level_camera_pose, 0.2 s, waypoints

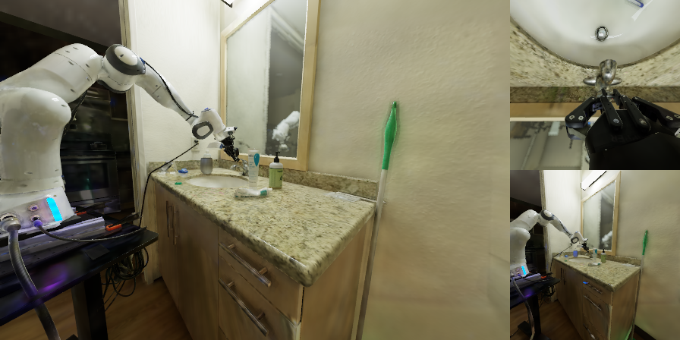R -119 88 1058, 43 80 41, -69 0 73, 24. Camera 202, 0 14 99, 100 -3 0
R470522515543580541431500573024

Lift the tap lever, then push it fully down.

R469524514540583538430500572043
